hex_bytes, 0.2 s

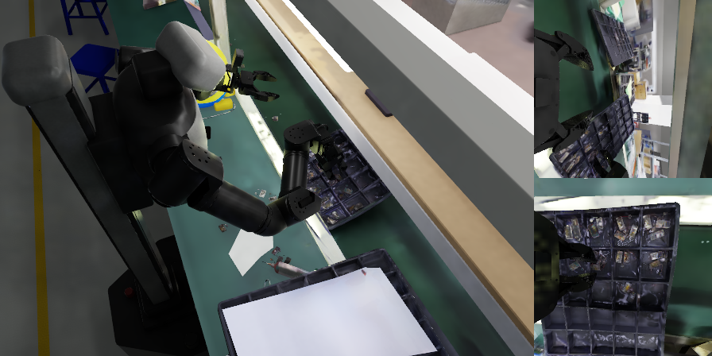R 259 1084 886, 36 92 17, 82 -40 42, 23. L 49 950 1216, 96 26 9, 9 2 -100, 92. Camera 1175, 0 78 63, 100 0 0

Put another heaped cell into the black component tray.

7C779D7018087FC807BCC800800800800800800000
